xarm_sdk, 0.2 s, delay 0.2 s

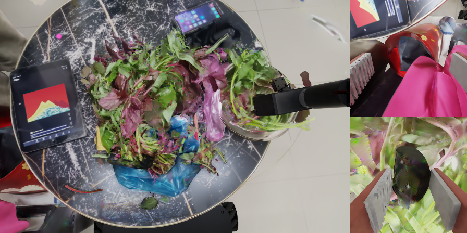R 540 -265 83, 26 3 -96, 15 -99 1, 33. L 401 411 164, 31 0 -95, -95 -3 -31, 70. Camera 360 18 648, 26 -7 -96, -6 -100 5
right.set_servo_cartesian([540.4, -264.5, 82.7, 179.5, -15.3, 8.7])
right.set_gripper_position(403)
left.set_servo_cartesian([400.8, 411.1, 163.9, -162.0, -0.7, -88.5])
left.set_gripper_position(850)

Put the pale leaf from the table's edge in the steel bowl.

right.set_servo_cartesian([541.1, -264.6, 72.2, 179.7, -15.3, 8.6])
right.set_gripper_position(347)
left.set_servo_cartesian([400.9, 408.9, 163.0, -162.0, -0.7, -88.6])
